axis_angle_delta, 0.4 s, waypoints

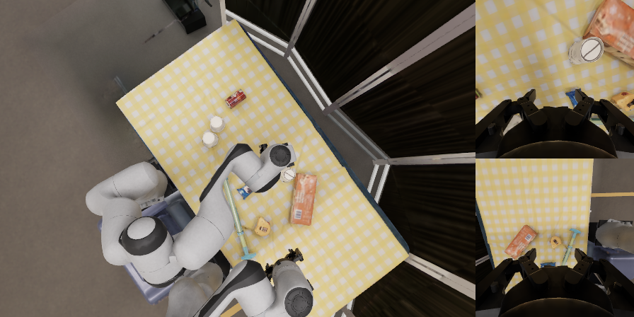R 334 -246 309, 1 -1 -100, -100 -3 -1, 85. L 489 64 117, -5 0 -100, -25 -97 2, 85. Camera 368 93 1297, 2 4 -100, 85 -52 0

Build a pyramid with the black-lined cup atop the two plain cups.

left position: 6.8 -9.6 -0.9; rotation: 0.02 -0.17 -0.98 16.9; gripper: 8.5
